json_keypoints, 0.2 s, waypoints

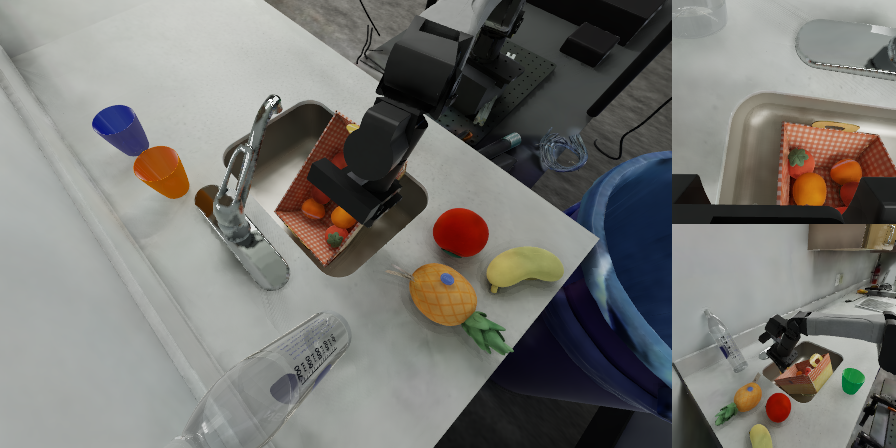R 545 124 48, 43 -3 -90, 11 -99 8, 40. Camera 757 289 515, -30 -33 -89, -74 67 0
{"arm": {"points": [493.0, 127.1, 155.6, 541.8, 153.7, 45.1, 548.4, 94.0, 50.1]}}

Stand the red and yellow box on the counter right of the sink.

{"arm": {"points": [494.9, 122.1, 149.3, 542.4, 147.0, 37.9, 548.9, 87.5, 43.6]}}
